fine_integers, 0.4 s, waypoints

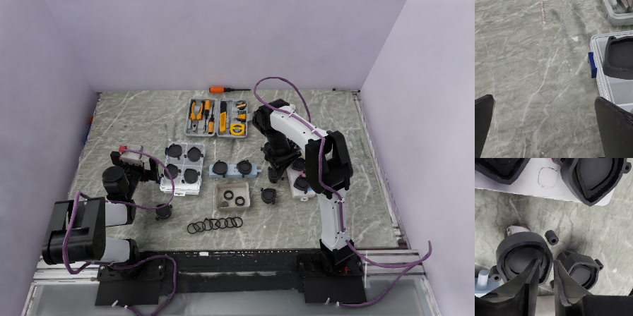R 295 -167 74, -20 -38 -90, -90 -29 32, 13. L 344 301 89, 97 -14 -18, -16 -98 -7, 88. Camera -185 -1 953, 52 -2 -85, -2 -100 1
29512,-16728,7438,22263,-15294,693,1304,34365,30065,8926,23652,-2641,19810,8840

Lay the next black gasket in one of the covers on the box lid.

29300,-17490,10154,22614,-15676,1108,1205,33666,29094,11457,24162,-2521,19336,7223
